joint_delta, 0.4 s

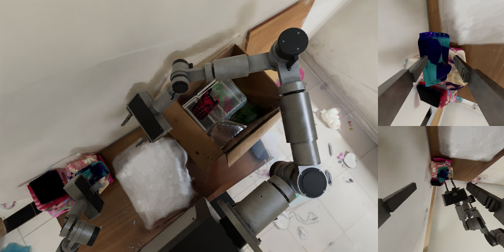R joints 7 61 -14 -89 124 38 133, 421 -64 393, 11 72 -68, -99 5 -11, 91. L joints -113 -82 154 -126 -5 115 29, 400 210 223, 40 -5 -92, -91 11 -40, 48. Camera 208 -180 1114, 14 -10 -98, -62 -79 0

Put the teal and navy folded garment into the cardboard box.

R500500500500500500500501 L499499499503499499500452
